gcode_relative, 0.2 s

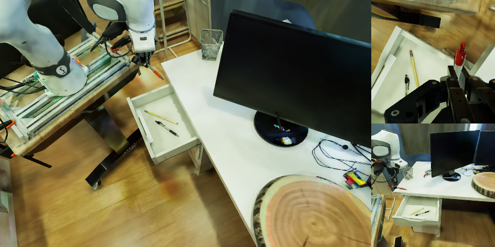R 256 -184 117, 2 15 -99, 99 16 5, 10. Camera -67 -695 733, 33 31 -89, 67 -74 -1

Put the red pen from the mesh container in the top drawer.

G91 G1 X-4.6 Y-8.4 Z-18.6 A-1.0 B0.1 C1.0 S0.0
